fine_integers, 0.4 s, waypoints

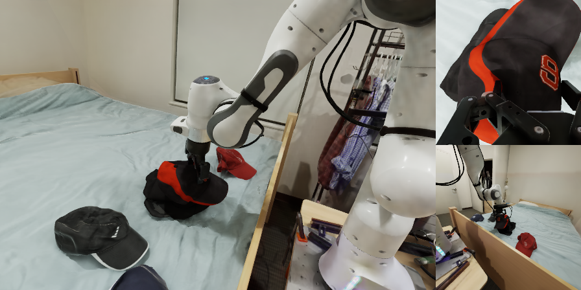R 514 -61 159, 13 -16 -98, -80 57 -20, 82. Camera 200 516 589, 35 -84 -43, -90 -43 10
51362,-6138,15924,-13975,27472,-3112,8229

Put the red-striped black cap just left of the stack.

51277,-5958,15924,-13924,27384,-2986,4258
